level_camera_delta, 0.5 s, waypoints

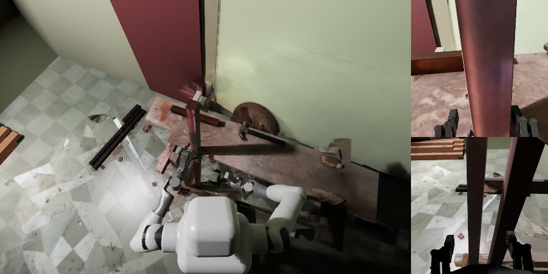R 28 1295 270, -90 23 36, 37 -1 93, 69. L -83 1107 410, 38 15 91, 92 -1 -38, 69. Camera 1174, -1 92 40, 100 1 0

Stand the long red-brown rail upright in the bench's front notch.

R500500500 L467486442500500500504
